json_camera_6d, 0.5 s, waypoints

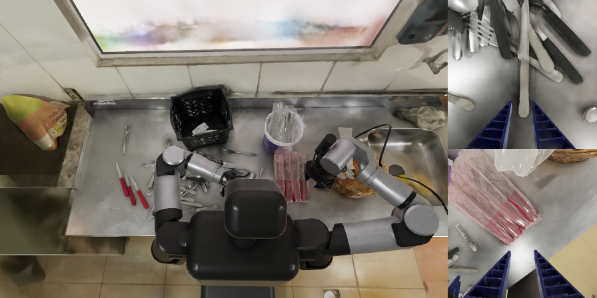R 358 140 1060, 1 39 92, 70 65 -29, 35. L 37 186 1189, -13 16 98, 85 -50 19, 30. Camera 1219, -2 -39 -92
{"right": {"position": [0.358, 0.140, 1.060], "rotation": [0.712, -0.651, 0.265, 0.702, 0.652, -0.286], "gripper": 0.035}, "left": {"position": [0.037, 0.186, 1.189], "rotation": [-0.516, -0.853, 0.076, 0.847, -0.496, 0.192], "gripper": 0.030}}

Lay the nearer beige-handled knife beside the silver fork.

{"right": {"position": [0.358, 0.140, 1.060], "rotation": [0.712, -0.650, 0.265, 0.702, 0.652, -0.286], "gripper": 0.035}, "left": {"position": [0.035, 0.188, 1.225], "rotation": [-0.517, -0.853, 0.074, 0.847, -0.497, 0.189], "gripper": 0.030}}
